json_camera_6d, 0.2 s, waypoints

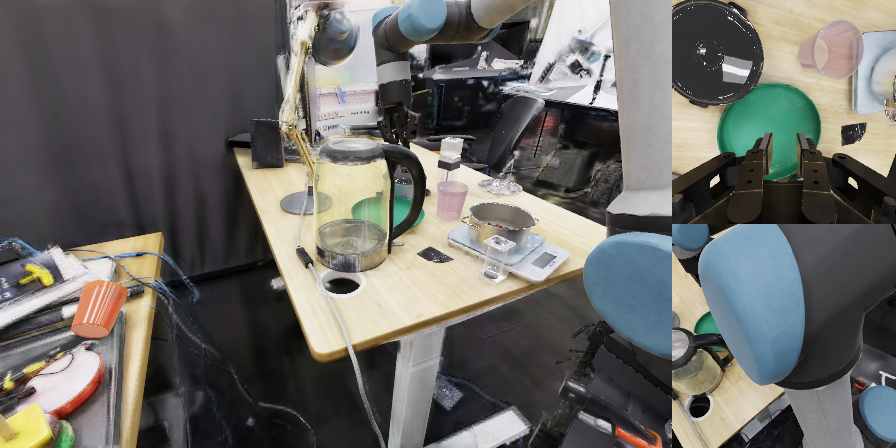R 157 -176 787, 14 96 25, 51 14 -85, 23. Camera 394, -2 -88 -48
{"arm": {"position": [0.157, -0.176, 0.787], "rotation": [0.848, -0.247, 0.468, 0.510, 0.144, -0.848], "gripper": 0.023}}

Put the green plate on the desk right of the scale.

{"arm": {"position": [0.116, -0.161, 0.843], "rotation": [0.902, -0.212, 0.376, 0.407, 0.127, -0.905], "gripper": 0.023}}
